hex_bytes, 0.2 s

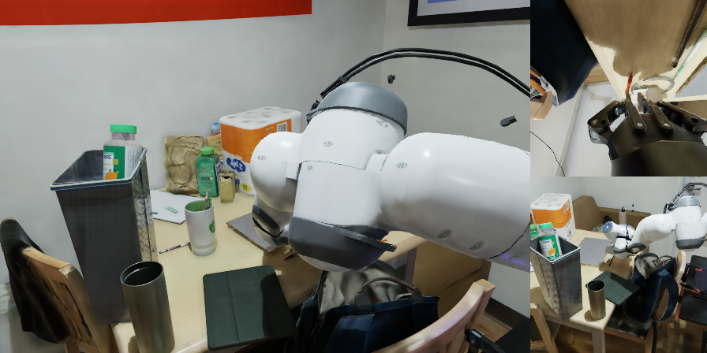R 202 545 887, 64 73 24, -35 -1 94, 23. Camera 612, -1 37 93, 100 4 0

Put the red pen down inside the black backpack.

7FE804803800800800C06
